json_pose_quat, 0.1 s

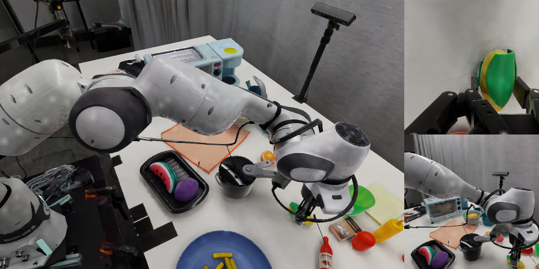R 703 -316 25, 0 0 -100, 95 31 0, 47. Camera 285 -463 690, 33 63 -71, 88 -47 0
{"arm": {"position": [0.703, -0.316, 0.025], "rotation": [0.001, 0.587, 0.810, -0.001], "gripper": 0.047}}

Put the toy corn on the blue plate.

{"arm": {"position": [0.702, -0.316, 0.030], "rotation": [0.001, 0.586, 0.810, -0.001], "gripper": 0.007}}
